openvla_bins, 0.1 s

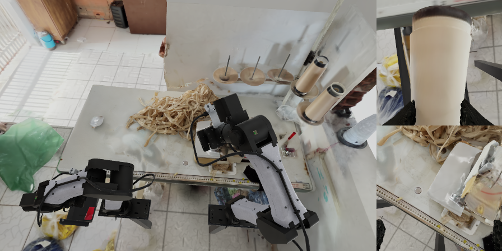R 86 30 701, -24 7 97, 90 -36 25, 94. L -443 279 844, -8 16 98, 97 24 4, 33. Camera 926, 3 -52 -85

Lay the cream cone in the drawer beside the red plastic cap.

128 128 128 128 128 128 255 126 135 132 128 137 120 0
